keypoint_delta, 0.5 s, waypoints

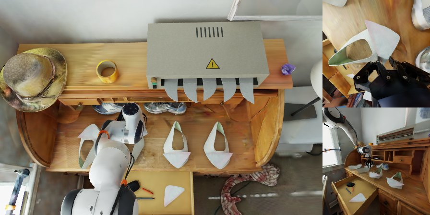R -154 1238 302, 0 100 -6, 37 6 93, 40. Camera 1435, -2 94 34, 100 2 0

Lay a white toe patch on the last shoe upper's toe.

R503497492494499485505501514
